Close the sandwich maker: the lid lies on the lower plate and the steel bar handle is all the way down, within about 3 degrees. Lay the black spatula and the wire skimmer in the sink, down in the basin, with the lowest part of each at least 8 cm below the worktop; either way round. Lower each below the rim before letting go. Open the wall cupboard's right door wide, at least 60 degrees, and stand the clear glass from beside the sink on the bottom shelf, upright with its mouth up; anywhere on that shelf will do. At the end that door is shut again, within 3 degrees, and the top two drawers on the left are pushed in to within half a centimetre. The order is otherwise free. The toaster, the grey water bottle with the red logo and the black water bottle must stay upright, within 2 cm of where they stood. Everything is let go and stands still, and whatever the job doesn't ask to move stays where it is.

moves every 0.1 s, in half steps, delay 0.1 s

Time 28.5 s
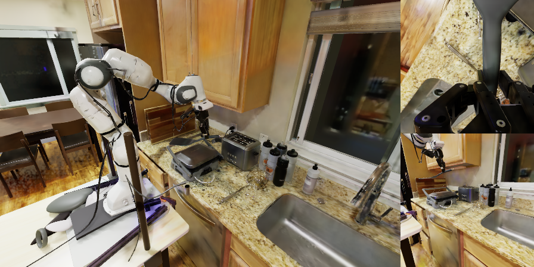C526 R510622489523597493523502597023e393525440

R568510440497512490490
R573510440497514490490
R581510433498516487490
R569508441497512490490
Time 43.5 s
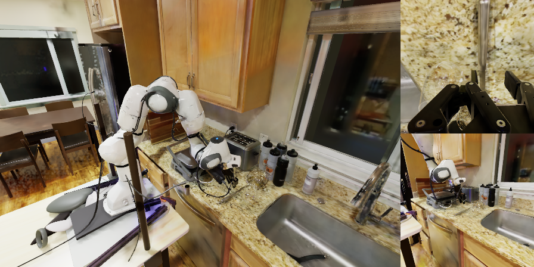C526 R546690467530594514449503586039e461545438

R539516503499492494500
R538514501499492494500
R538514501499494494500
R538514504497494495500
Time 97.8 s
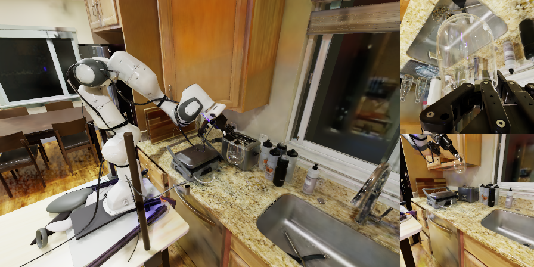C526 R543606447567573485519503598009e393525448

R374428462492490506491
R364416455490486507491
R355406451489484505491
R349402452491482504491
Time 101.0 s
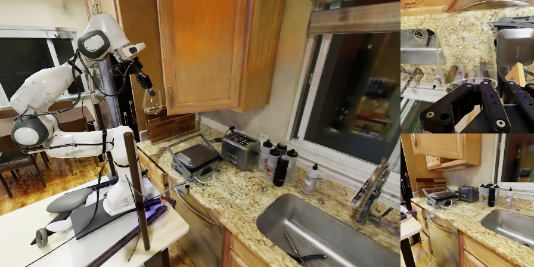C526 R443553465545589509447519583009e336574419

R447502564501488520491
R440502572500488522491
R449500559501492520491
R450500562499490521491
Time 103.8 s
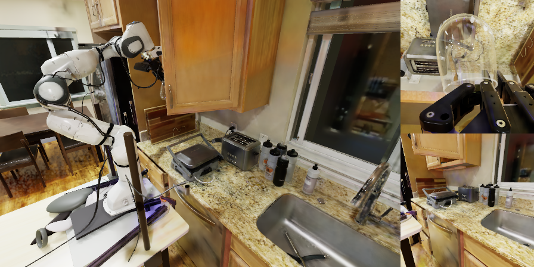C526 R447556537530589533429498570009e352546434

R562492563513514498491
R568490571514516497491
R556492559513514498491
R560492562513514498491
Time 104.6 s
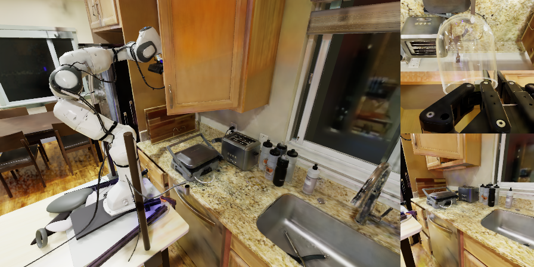C526 R464556555539584539434495575009e360538445

R563490565513514498491
R569490573513514496491
R559492560512512496491
R563494560512512496491
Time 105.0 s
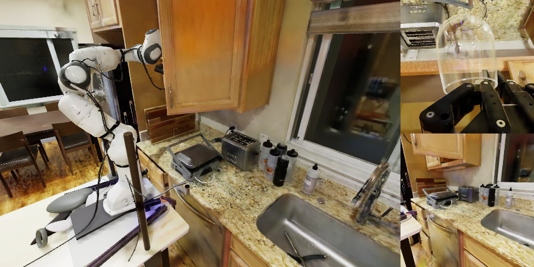C526 R472556564542580542436493577009e366535451

R568492560512514496491
R573492567513514496491
R563492556509514496491
R568494556507512496491
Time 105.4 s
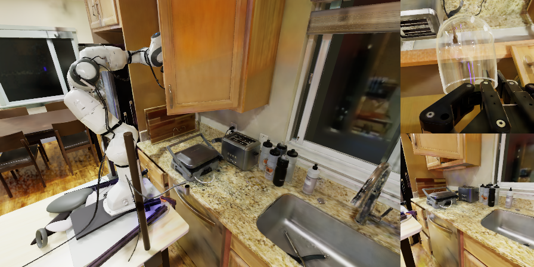C526 R481556573546577545439490578009e372532457

R573494558505510497491
R580494563505510497491
R569494553506508499491
R573496553505506502491
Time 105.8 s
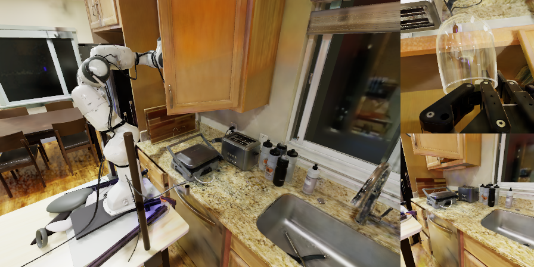C526 R490557581549575546441490580009e381530463

R576496554504506503491
R580498559
R570496552
R566492548505502502491
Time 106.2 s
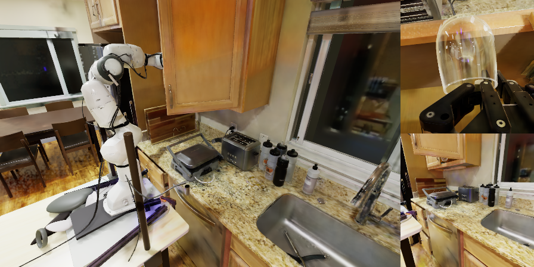C526 R500559588550575545442490581009e393528467

R556490541505502502491
R550490538505502502491
R541490533505504502491
R535488525506504504491
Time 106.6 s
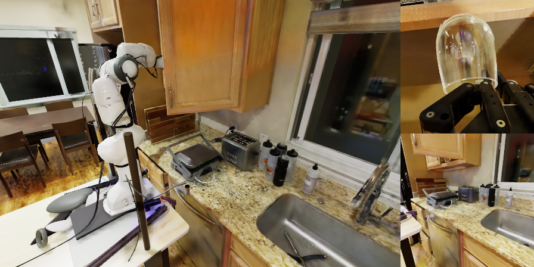C526 R508560594550575544441491581009e407527468

R529484519506504504491
R526484512504504500491
R521494512
R518500514
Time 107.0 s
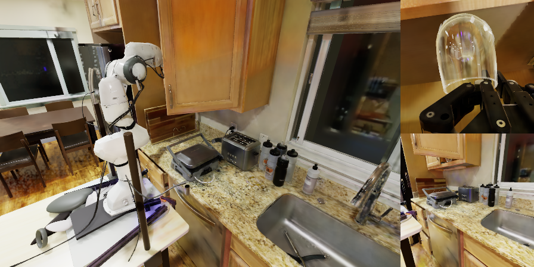C526 R512558596548574548441486580009e414527468

R520504514496504497491
R520502513496506495491
R518500509496506495491
R512500505496506495491
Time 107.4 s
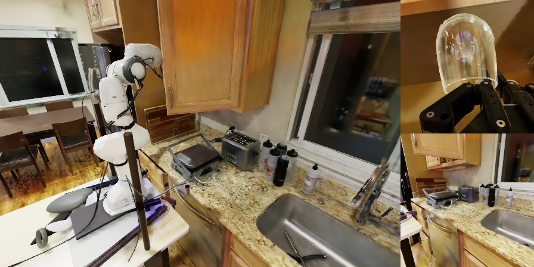C526 R513559598547574548441486580009e413528472

R508500503496504497491
R507498501
R507498501
R506498499
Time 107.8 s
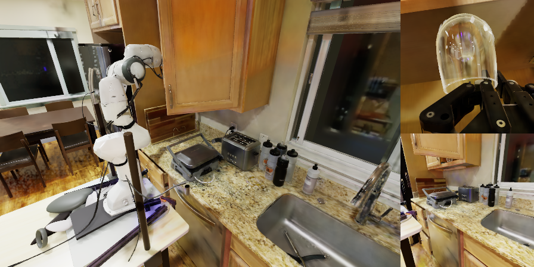C526 R514559598548574547442487580009e412529474

hold
hold
hold
hold
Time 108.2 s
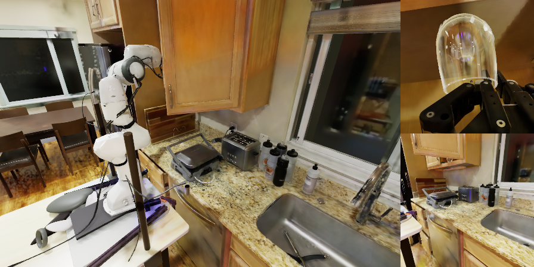C526 R514559599549574546443488581009e411530475

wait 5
R498506501
R498512501
R498516501
R498522501
R498526501
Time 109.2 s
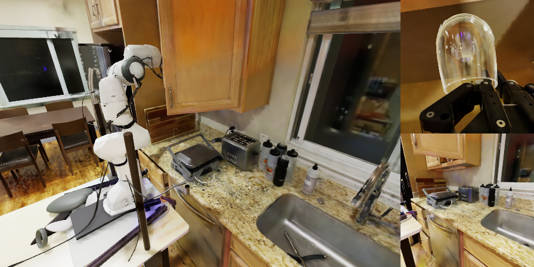C526 R515559598549574545443488581009e411530476

R498524501
R499526503
R498524505
R498522505
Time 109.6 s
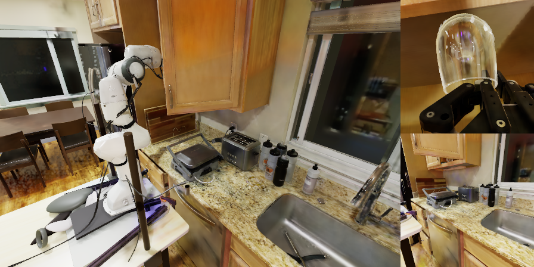C526 R515562598549575544443489582009e411530476

R497524508
R497526508
R496528506
R500500500500500500491
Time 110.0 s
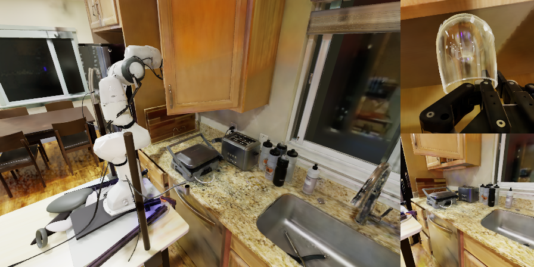C526 R515563598549575545443489581009e411530476

R500500500
hold
hold
hold
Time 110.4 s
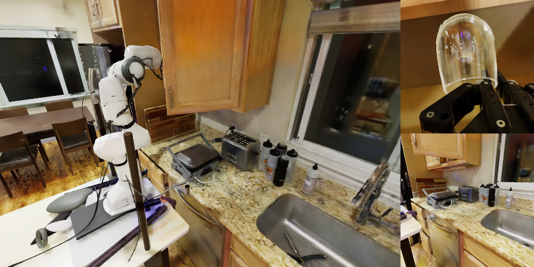C526 R514562598548575545443488581009e411530476

hold
R504504498
R504508498
R502512499
R502516499
R502518499
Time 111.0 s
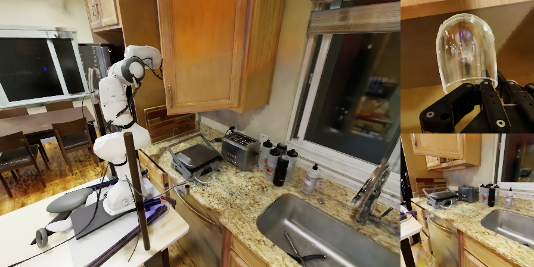C526 R515563598549575545443488581009e411530476

R502522499
R500524500
R500500500
hold
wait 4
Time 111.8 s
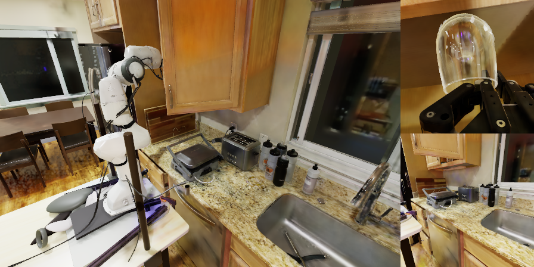C526 R515563598549575545443488581009e410530476

hold
hold
hold
hold
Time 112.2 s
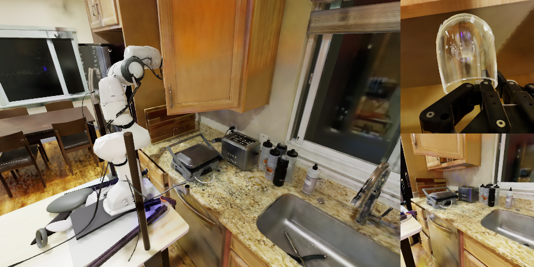C526 R515562598549575544443489582009e410530477

hold
hold
Re479506517
hold
hold
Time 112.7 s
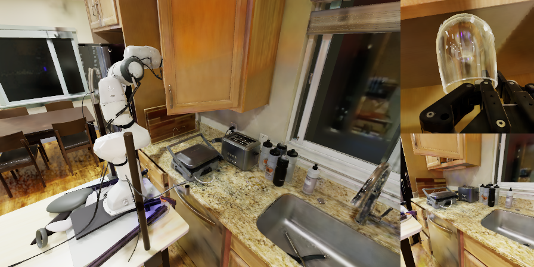C526 R515562598548575545443488581009e410530477

hold
hold
hold
hold
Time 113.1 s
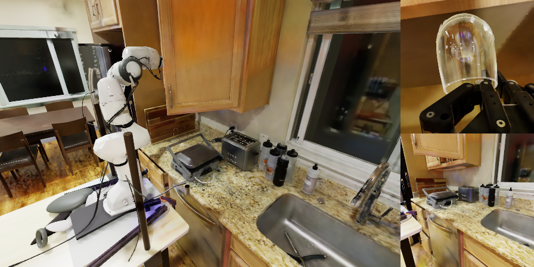C526 R514563598549575544443489582009e407531479

hold
hold
hold
hold
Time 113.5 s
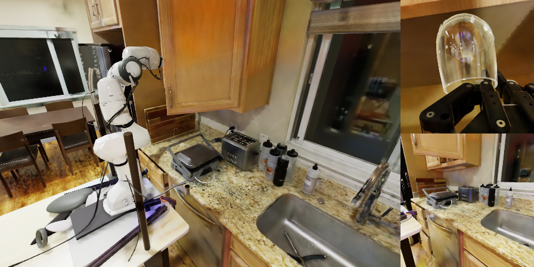C526 R515562598549575544443489582009e407531479

hold
R498500501501500502527
R498500501501500502527
R498500501501500502526
R500502500501500502518
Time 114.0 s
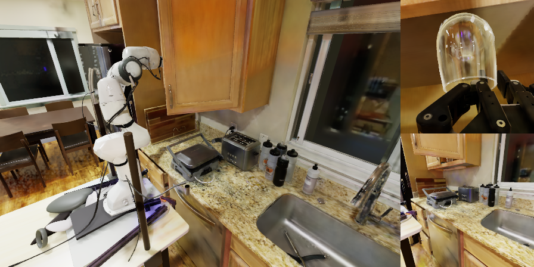C526 R515562598549575545443488582021e407531479

R499504498500500500510
hold
hold
hold
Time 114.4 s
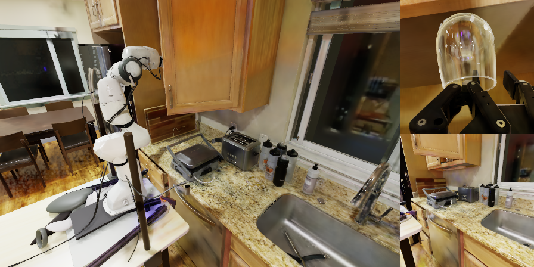C526 R515562598549575545443488582035e407531479

hold
hold
hold
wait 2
R499488498
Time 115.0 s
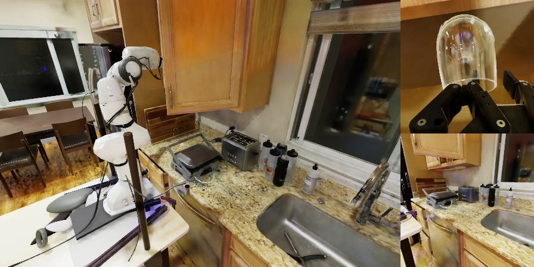C526 R515563598549575545443488582035e407531479

R496474497
R486448489
R476426483
R461430470
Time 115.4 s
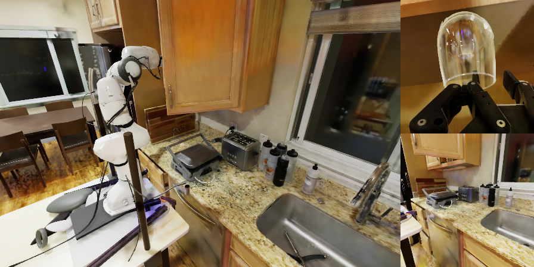C526 R514560597550574545443489581035e407530477

R461452470
R451472459
R462492468501502506500
R452494457
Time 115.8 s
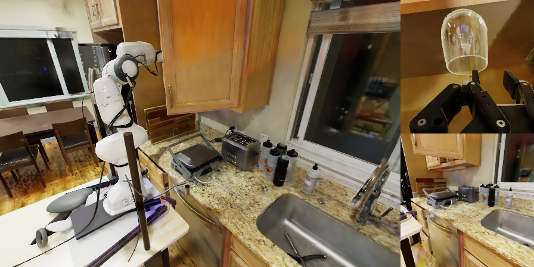C526 R509551593549574546442489580035e405528471

R457494463
R446488449
R436484438
R424482428496504495500
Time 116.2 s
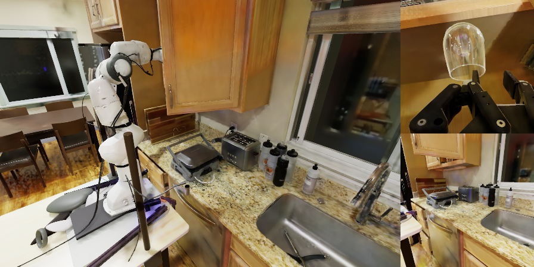C526 R503550588546575547442486580035e399527467

R434484434496504495500
R432488431494504496500
R432494424493502499500
R430496421491500500500
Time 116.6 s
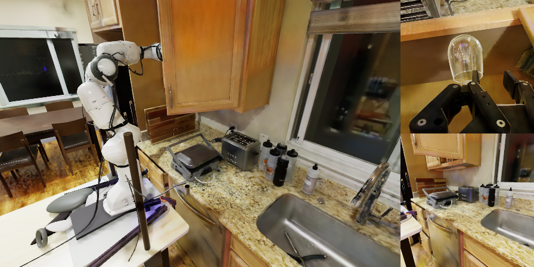C526 R494547581547575546442487580035e386529464

R439498430493500499500
R442500437494498501491
R448506445494498501491
R454508451494498501493
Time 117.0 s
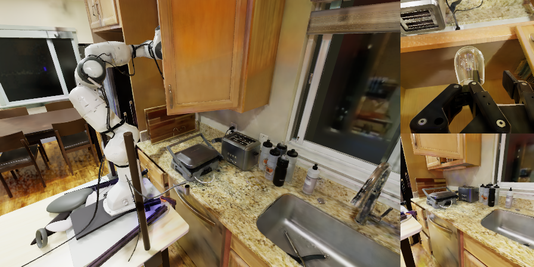C526 R486546572546577544441489580030e377531459

R459508458
R464508464496498502500
R469508468
R473506473
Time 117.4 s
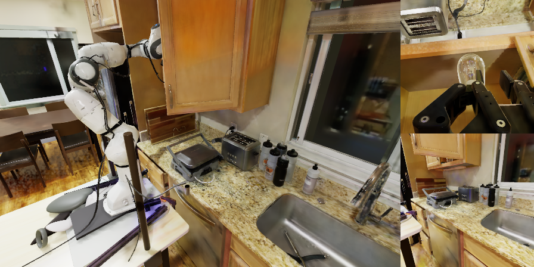C526 R481547567545578543440490580026e371533457

R475506477496498502500
R476506478
R474506479
R478504482
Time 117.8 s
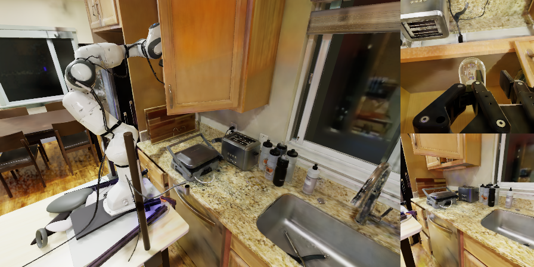C526 R479547564545579543440491579026e369534455

R482504486
R487504491
R488506495
R489506496
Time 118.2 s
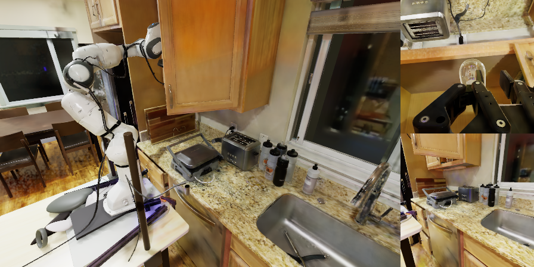C526 R477547563545579543440491579026e367534454

R491504495
R496500495
hold
R503498496
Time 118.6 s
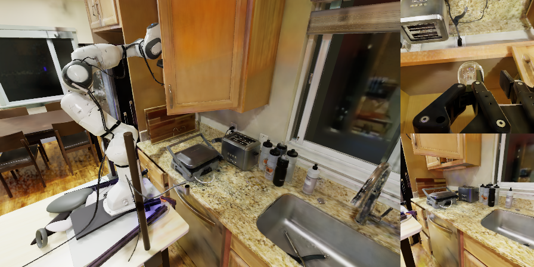C526 R476547562544579543439491579026e366535454

R505500497
R504500500
hold
hold
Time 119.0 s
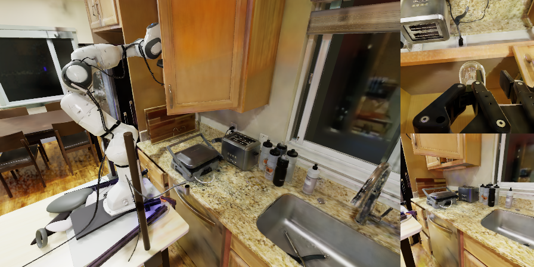C526 R476547561544579543440491579026e366535454

R500500504
R500500504
R500500504
R500500504
R500500504
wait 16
R478500477496498502500
R458502456495496503500
R437502435491494504500
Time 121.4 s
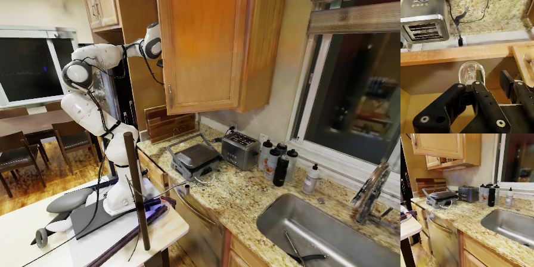C526 R476547562544579542440491579026e366535454

R439500434493492504500
R432504424493492504491
R429510419493492504491
R425514412493492504493
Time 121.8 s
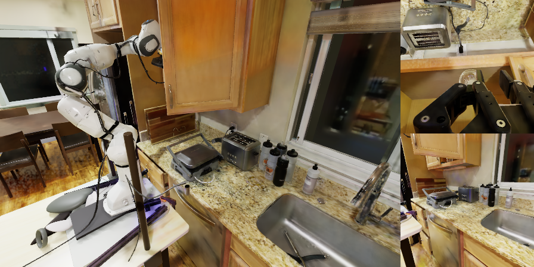C526 R468546555541582540438493578021e361538450

R436512424495492503500
R435512423495492503495
R433514419493492504495
R428516413493490504500
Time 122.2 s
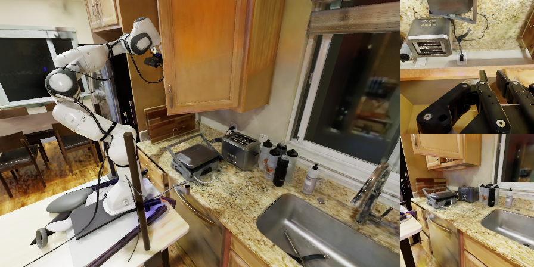C526 R459546546538584538436495577014e355542445

R440514423495492503500
R439514421495492503500
R437514417493492504500
R433514410491492504500
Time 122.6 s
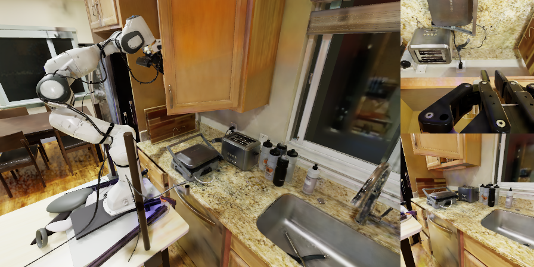C526 R450547537535586537433496575012e350547439

R445514420492492502500
R449512414492492502491
R451514406490492503491
R450514398488492504492
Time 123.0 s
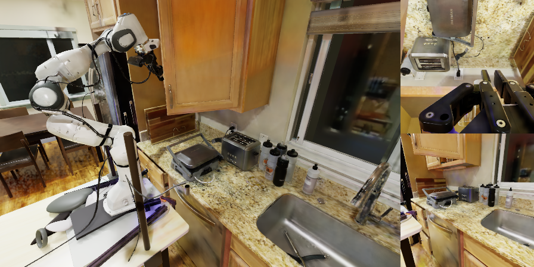C526 R440547528532588535431496572007e346552434

R459512411492494502500
R471510405495490498500
R485510396496488497500
R492510384498484496490
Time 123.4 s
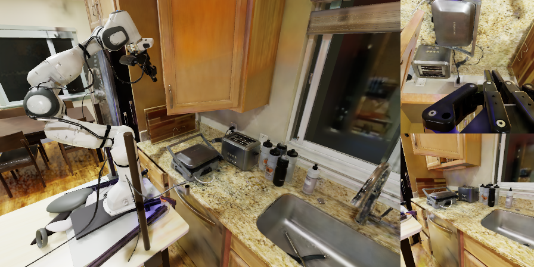C526 R434547518530590533429498570003e344556429

R495512400499486498497
R510510402503484496498
R523510402505482493500
R536510396507480492500
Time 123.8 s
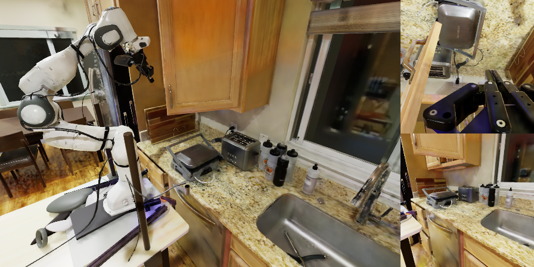C526 R433545506529589536424498565000e342560423

R532512411506482495500
R538512414508482494500
R545510415507480492500
R556508410509478491500
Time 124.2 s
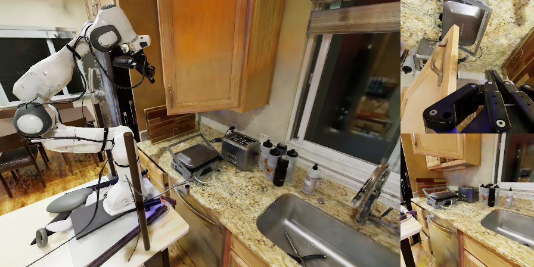C526 R438544494528586542419498559000e343563417

R551508426507482492500
R561504439509478491500
R574500450511476490500
R590496451511472490500
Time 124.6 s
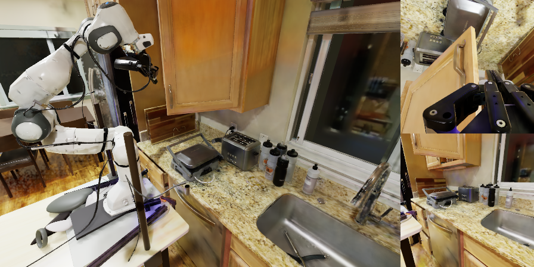C526 R444542483527583549414498552000e345564412

R578500464508476494500
R586498489506474495500
R592492510506472495500
R603484523506470495500
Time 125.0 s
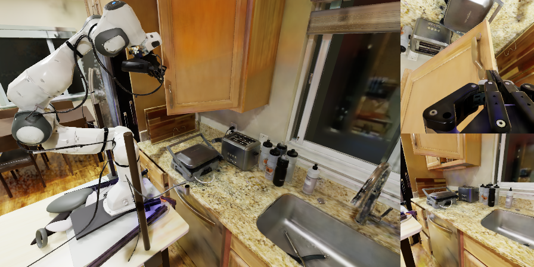C526 R453540478525579557409498542000e350561407

R591486522505474497500
R558494545502482499500
R523498569500490500500
R500502573
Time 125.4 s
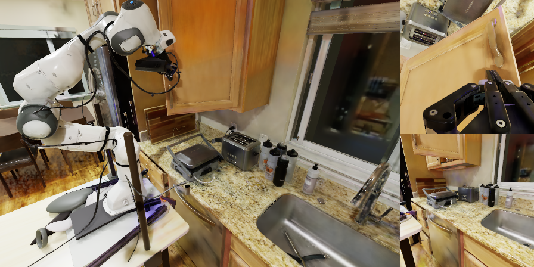C526 R463538482520577561405499532000e358554405

R488504584500502500500
R483506588501508502500
R485510588501512502500
R489512595504514503500
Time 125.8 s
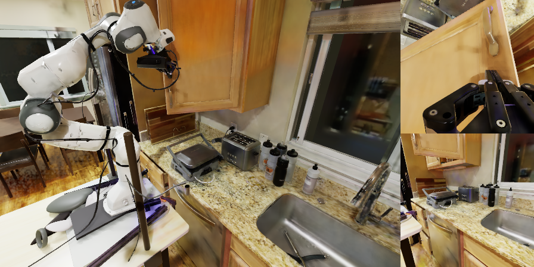C526 R460537494520577560405501531000e358552407

R492514597504516503500
R495516594504516503500
R498516597502516504500
R501516598502516504500
